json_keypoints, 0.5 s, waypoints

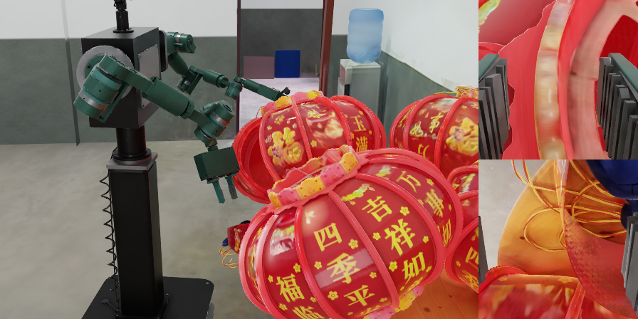R 304 -87 185, 34 -36 -87, 63 78 -8, 51. L 533 453 371, 87 -41 -27, -30 -88 37, 33. Camera 520 -1777 943, -10 93 -34, 99 10 0
{"right": {"points": [263.2, -44.5, 289.3, 281.3, -115.0, 187.5, 325.9, -59.8, 182.1]}, "left": {"points": [428.8, 502.4, 402.9, 525.5, 430.0, 380.5, 541.4, 476.3, 361.3]}}

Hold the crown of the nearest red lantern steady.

{"right": {"points": [263.0, -44.4, 289.2, 281.5, -114.4, 187.3, 325.3, -60.2, 182.0]}, "left": {"points": [434.3, 499.4, 396.8, 531.9, 429.8, 373.2, 545.9, 470.0, 356.7]}}
